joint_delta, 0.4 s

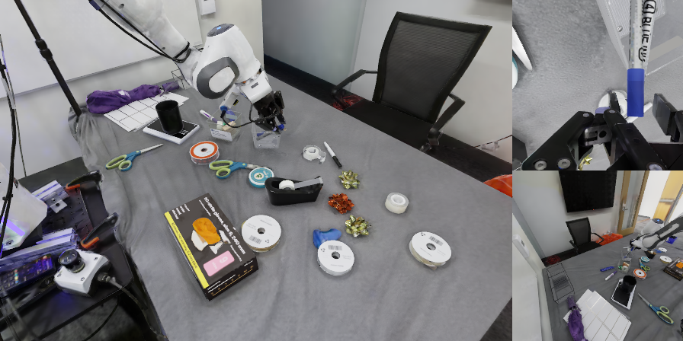R joints -1 42 -9 -103 -1 172 59, 743 -131 112, 41 -15 -90, 84 43 32, 40. Camera 263 -722 612, 40 62 -67, 82 -58 -5

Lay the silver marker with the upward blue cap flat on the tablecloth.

R500500501500500500500496
